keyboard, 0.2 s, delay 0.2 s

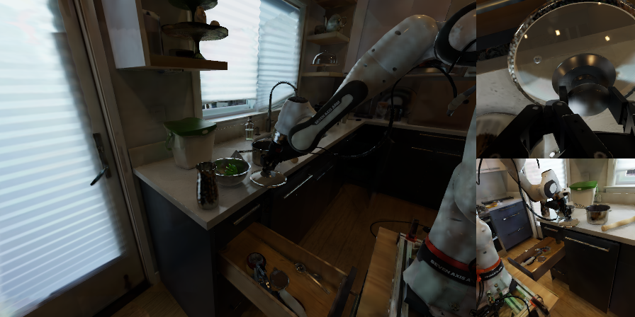R 145 379 806, -19 93 32, -85 0 -53, 46. Camera 443, 0 38 93, 100 -1 0

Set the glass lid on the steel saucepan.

> r26 w7 x40
